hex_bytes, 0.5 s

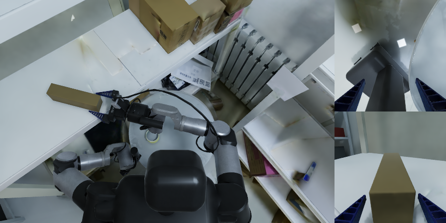R -326 871 354, -97 -11 22, 22 4 97, 85. L -225 1341 130, -5 100 -6, 64 8 76, 84. Camera 1430, -1 94 34, 100 1 0

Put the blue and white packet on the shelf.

8C17F04F18017F77FE2D58008008008008008002CB
